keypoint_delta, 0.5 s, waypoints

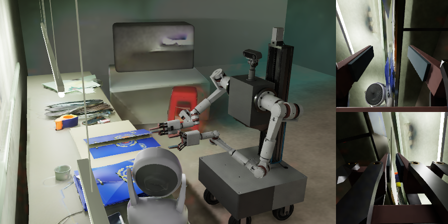R -103 877 2060, -92 0 -40, -9 -98 18, 11. L 10 893 1924, -92 0 -40, 0 100 -1, 61. Base. Camera 913, 0 34 94, 100 0 0

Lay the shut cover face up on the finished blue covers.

R510501579500497501503505495 L486499529501505499499496499 B500500501
